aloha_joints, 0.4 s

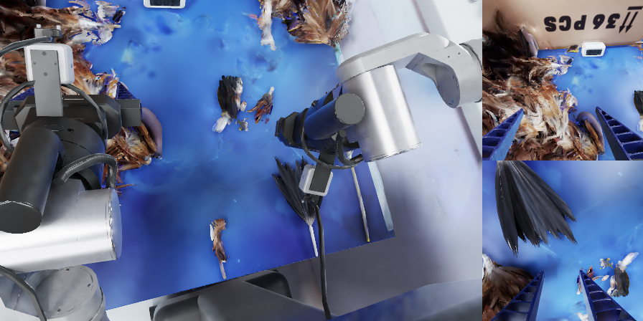R joints -94 -54 99 -121 -72 67 -153, 311 -135 82, 5 -5 -100, 39 92 -3, 50. L joints -8 9 7 -138 15 84 92, 437 215 185, 80 -14 -59, -16 -99 1, 103. Camera 182 160 711, 17 -27 -95, -26 -94 22
[-0.141, 0.153, 0.128, -2.402, 0.265, 1.462, 1.610, 1.00, -1.647, -0.936, 1.729, -2.108, -1.263, 1.162, -2.672, 0.49]

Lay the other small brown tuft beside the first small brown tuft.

[-0.141, 0.153, 0.128, -2.402, 0.265, 1.462, 1.610, 1.00, -1.652, -0.860, 1.703, -1.891, -1.315, 1.168, -2.668, 0.48]
